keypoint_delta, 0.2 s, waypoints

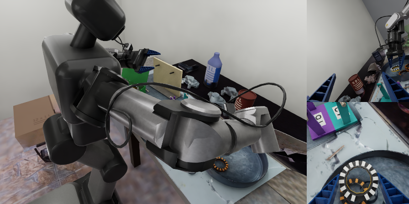R 271 590 528, -9 77 63, 100 6 6, 63. L 8 388 816, 82 -25 -52, -36 48 -80, 78. Camera 659, 0 62 79, 100 0 0

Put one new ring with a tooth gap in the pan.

R484523479524515490509505486 L500500500499502497502498504
